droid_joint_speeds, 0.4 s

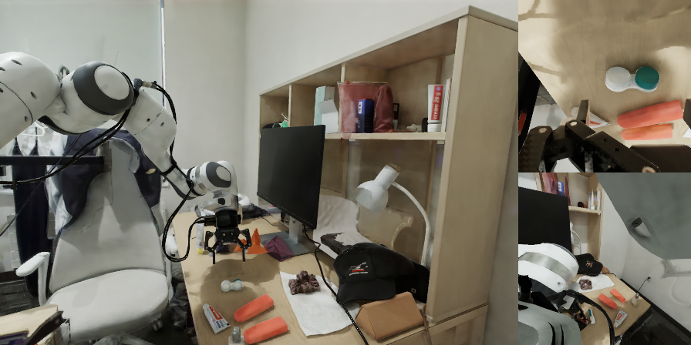R joints 46 49 -24 -87 -4 110 140, 571 188 72, -19 -51 -84, 94 -35 0, 88. Camera 234 -486 461, 54 83 -13, 84 -55 2

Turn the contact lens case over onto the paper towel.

[-0.02, 0.00, 0.02, 0.00, -0.03, 0.01, 0.01, 0.00]
